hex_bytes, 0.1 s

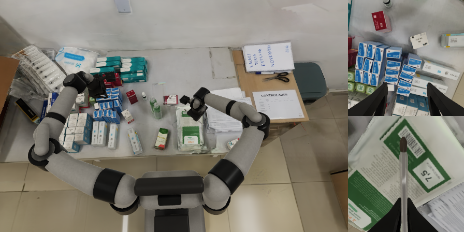R 107 1027 446, -8 100 -1, 66 6 75, 7. L -354 864 509, 24 97 8, 32 0 -95, 47. Camera 1161, -1 91 40, 100 1 0

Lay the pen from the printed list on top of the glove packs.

7F47A97E57D37AB82DFE480080080080080080075A
